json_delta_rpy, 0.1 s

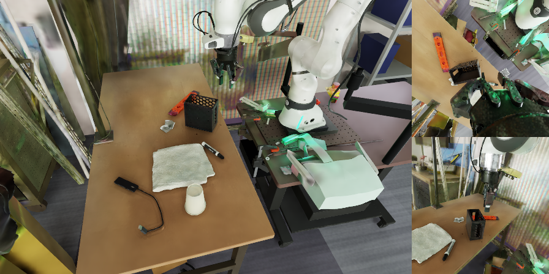R 363 21 235, -4 -2 -100, -72 69 1, 42. Camera 599 866 764, -13 -72 -69, -98 18 0

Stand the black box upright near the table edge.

{"arm": {"position": {"x": 5.5, "y": -0.2, "z": -4.6}, "rotation": {"roll": 0.1, "pitch": -0.3, "yaw": 1.9}}}
